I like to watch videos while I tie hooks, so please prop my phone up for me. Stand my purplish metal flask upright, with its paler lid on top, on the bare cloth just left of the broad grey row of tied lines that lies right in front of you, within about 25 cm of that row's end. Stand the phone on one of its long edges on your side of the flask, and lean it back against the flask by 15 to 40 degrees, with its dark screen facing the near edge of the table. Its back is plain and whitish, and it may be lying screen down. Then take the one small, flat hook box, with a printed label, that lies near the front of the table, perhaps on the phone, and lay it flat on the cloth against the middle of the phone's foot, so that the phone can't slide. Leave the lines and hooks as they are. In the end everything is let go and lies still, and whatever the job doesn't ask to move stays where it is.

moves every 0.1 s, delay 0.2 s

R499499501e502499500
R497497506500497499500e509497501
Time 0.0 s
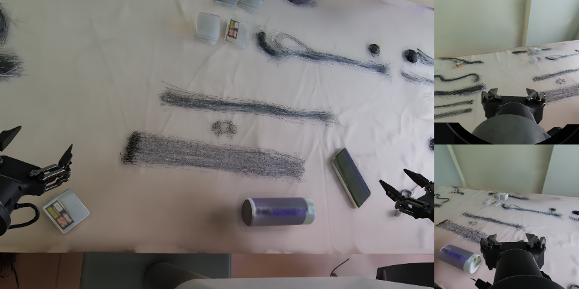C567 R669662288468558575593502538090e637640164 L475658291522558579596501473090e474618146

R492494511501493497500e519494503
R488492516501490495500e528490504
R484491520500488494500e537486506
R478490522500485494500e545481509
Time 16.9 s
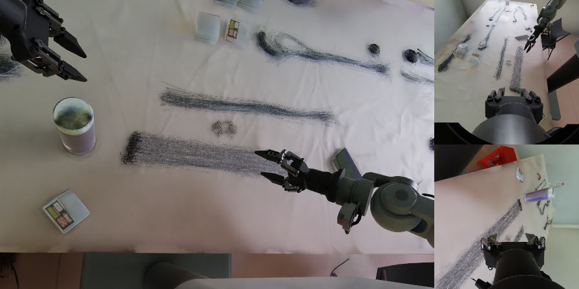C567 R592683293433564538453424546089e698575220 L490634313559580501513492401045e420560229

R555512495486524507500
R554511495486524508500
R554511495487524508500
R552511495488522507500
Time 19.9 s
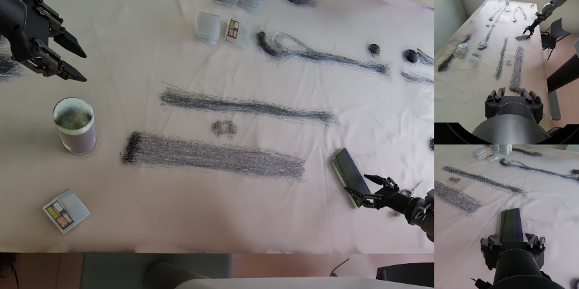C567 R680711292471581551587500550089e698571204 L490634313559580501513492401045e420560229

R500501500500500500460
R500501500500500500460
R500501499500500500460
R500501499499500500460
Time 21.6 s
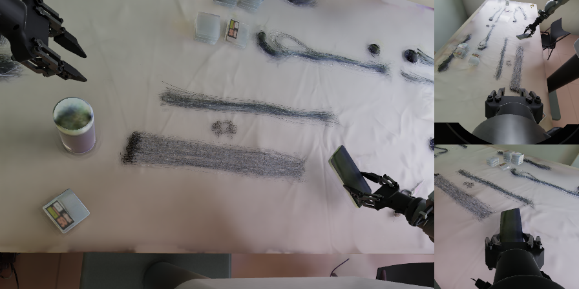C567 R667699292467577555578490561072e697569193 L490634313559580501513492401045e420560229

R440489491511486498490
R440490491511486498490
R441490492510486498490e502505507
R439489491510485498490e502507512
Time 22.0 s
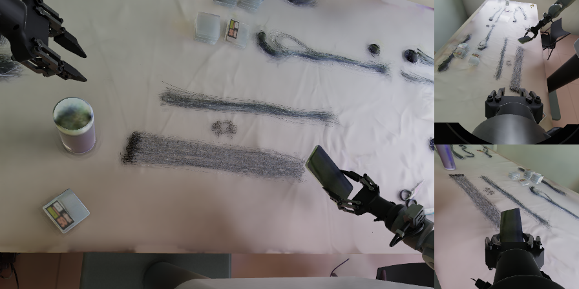C567 R645696289460569560564474573072e697568194 L490634313559580501513492401045e420560229

R438486495512485498490
R438487495512485498490 L514512488494497498500e501496503
R439489493511485499490 L528524476488495496500e501497506
R438489491511484499490 L532531466486496496500
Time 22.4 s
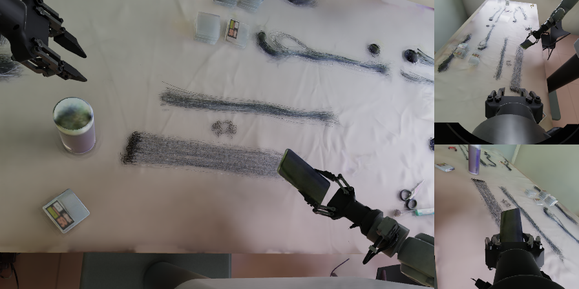C567 R622692286451562561546458579072e698571202 L492635312561579501516489402045e420560230

R436489489511484498490 L533531467486496495500
R436489489510484498490 L535531466485496495500
R437489488509484498490 L535533464485495495500
R437488489511484498490 L534532464485495495500
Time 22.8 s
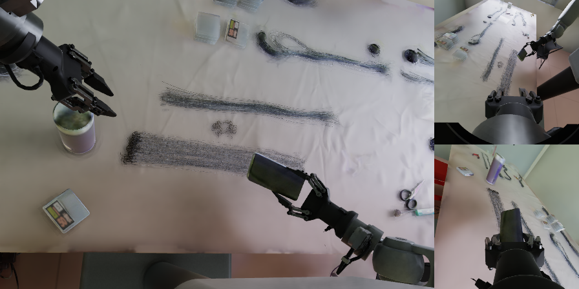C567 R599688284441555559526444578072e698575221 L506648300566574490521468408045e421560234

R434487488511483499490e480520566 L532531465485496496500
R435488488510483499490e476521562 L531529468487497496500
R437487489511483498490 L529527469488496496500
R439486489511485499490 L521520477490497497500
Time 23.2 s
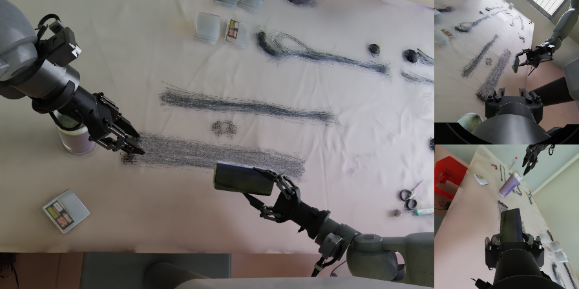C567 R577685281432550554506431572072e692582244 L519660287572566481525449418045e423562241

R439486489510485499490 L514513484493499498500e506501515
R453488491507488500490 L506506494
R468490494505492501490 L500503498
R485495497502497500490
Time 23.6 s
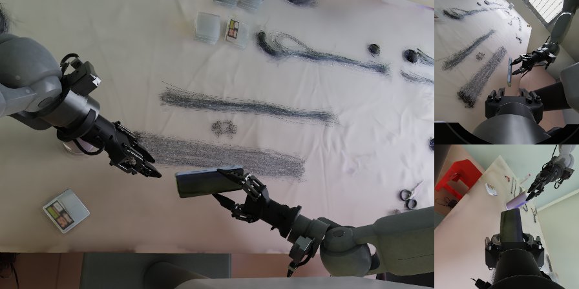C567 R556682278424546547490422561072e683589260 L526666279575562476525440424045e425563247

R493496498
R497496499
R497496499
R497496500
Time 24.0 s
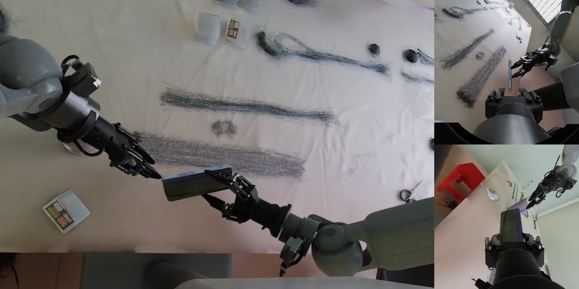C567 R553681277424546546488421560072e680590264 L526666280575562476525440424045e425563247

R497496500
R498497500
hold
hold
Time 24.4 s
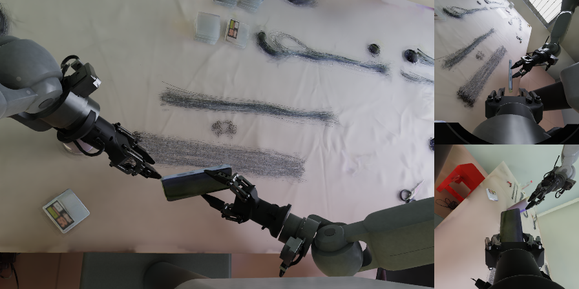C567 R552681277423545546488421560072e680590264 L526666280575562476525440424045e425563248

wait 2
L511513496
L523525492500500499500
L527525488
L526521489
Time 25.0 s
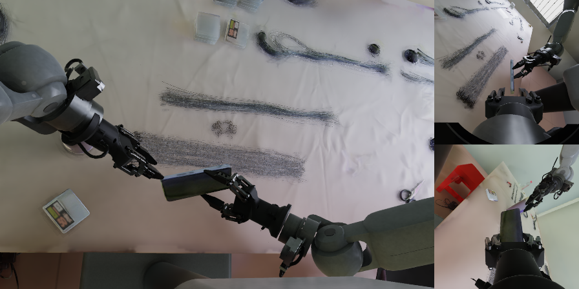C567 R552680277423545546489421560072e680590264 L530671278575562477526440424045e427565252

L522516492
L519512492
L513508495
L508504497
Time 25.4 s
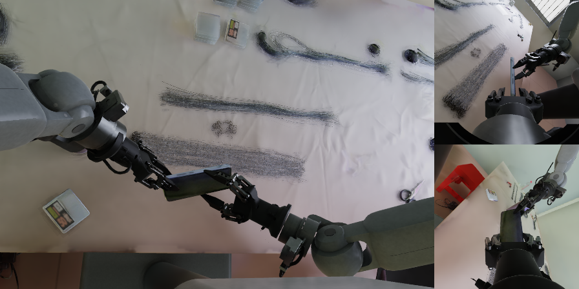C567 R552680277423545546489421560072e680590264 L539679275575562477526440424045e431569260

L504501499
hold
L501499500500500499460
L501499500500500499460
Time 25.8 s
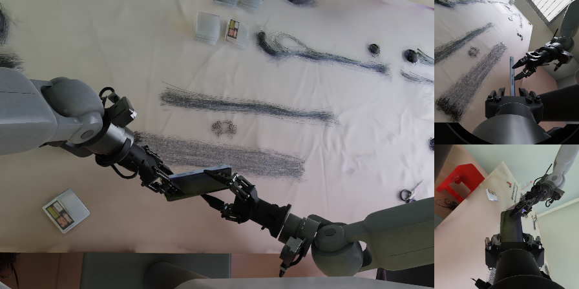C567 R552680277423545546489421560072e680590264 L541681274575561476525440424045e433570262

L500500500500500500468
L500499501500500500488
L500499500500500500488
L500499500500500500488
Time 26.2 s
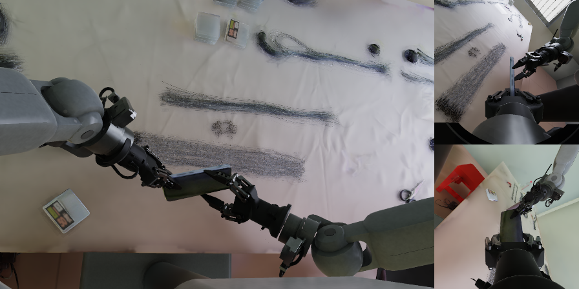C567 R552680277423545546489420559072e680590263 L541680274575561476525440424013e433570262

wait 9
R503499499500500500514
R506498497500500500514
R517492492500500500517
R527488489500500500509
R543489494 L477505495
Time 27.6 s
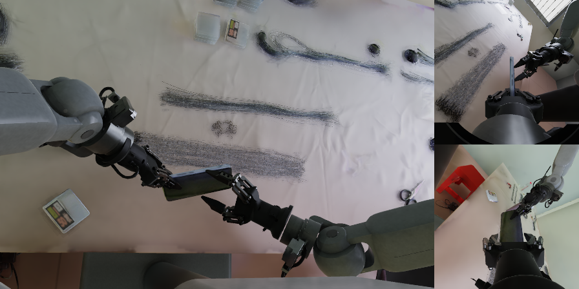C567 R554678275422544545489420559085e684587259 L541680274575561476525440424013e432570260

R554489499 L454510490
R560493509501504498500 L443514489
R560494516501505499500 L444512490
R546497518502505499500 L444512491
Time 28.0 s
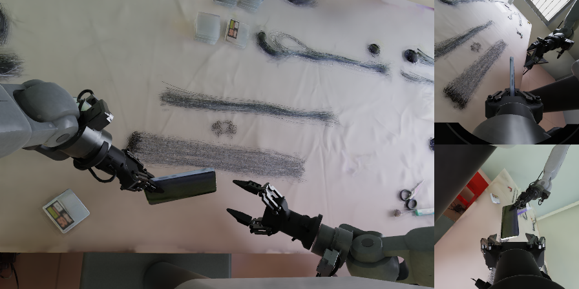C567 R573673269420545541486421560089e694577230 L523683270576561476524440424013e427570251

R534495523503507500500e499515404 L444513492500500500490
R520497515502505500500 L446514500503503500490
R510500507501503499500 L446515509505506500490e499505498
R503502501 L450515518506509500490
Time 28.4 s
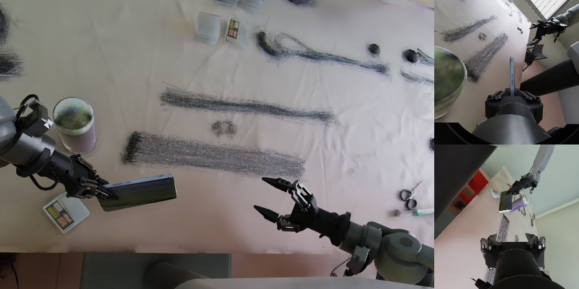C567 R584672274422544545489420559089e698576201 L501688269575561474520442421013e424570245

R502502500 L452516524507511500490
L453516528508512499490
R501501500 L451519528508512500490
L462521527506508501490
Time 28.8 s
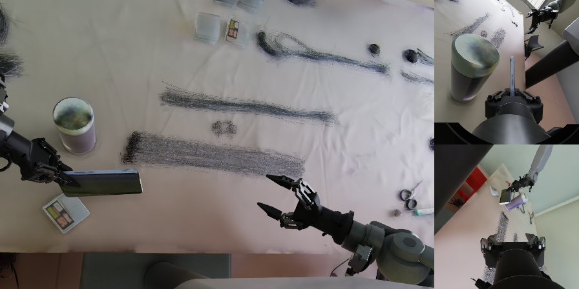C567 R584672274423544545489420559089e698577199 L485693277573561469506449414013e426573250

L474522527504505501490
L487518517
L494513512
L498506505e509503513
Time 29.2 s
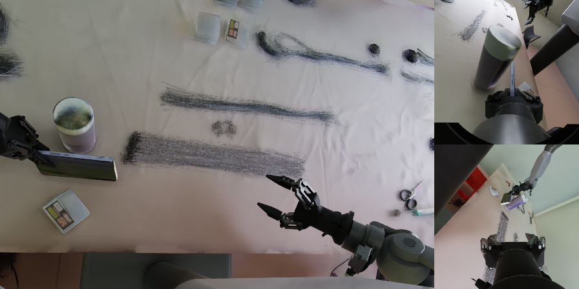C567 R584672274423545545489420559089e698577199 L474700287570563466498455411013e432579260

L499502502e506499509
L498501499
L499501499
hold
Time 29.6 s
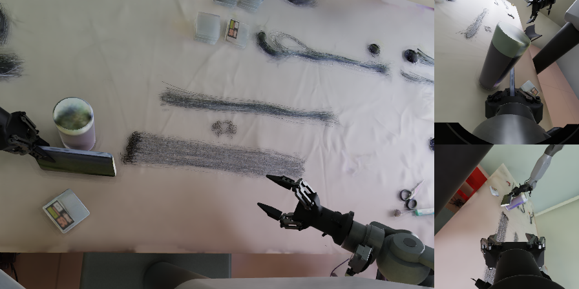C567 R584672274423545545489420559089e698577199 L474702288569563466498455411013e435580264

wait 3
L499503501
L499505502
L499504501
L499504502
L500504503e508502510
